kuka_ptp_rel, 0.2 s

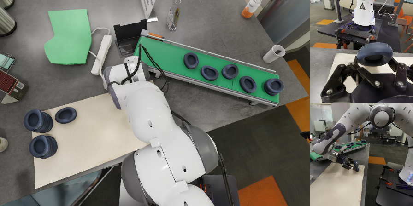R joints 30 56 -14 -77 9 65 -10, 409 150 56, -88 -28 -39, -33 94 6, 77. Camera 291 202 818, 32 -9 -94, -1 -100 9

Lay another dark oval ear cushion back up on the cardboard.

PTP_REL {A1 0.01, A2 0.20, A3 -0.12, A4 0.24, A5 0.09, A6 -0.11, A7 0.10}
GRIP(88.4)
